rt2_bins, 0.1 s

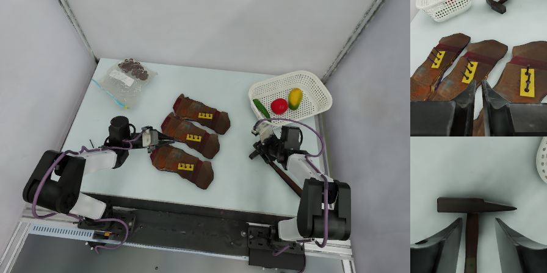R 343 -264 51, 54 37 -76, 73 -66 20, 44. L 303 112 133, 26 -95 -15, -93 -21 -29, 9. Camera -91 -43 955, 46 3 -89, 10 -99 2

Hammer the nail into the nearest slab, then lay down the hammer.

0 129 128 134 127 123 128 122 128 128 128 128 128 128 230
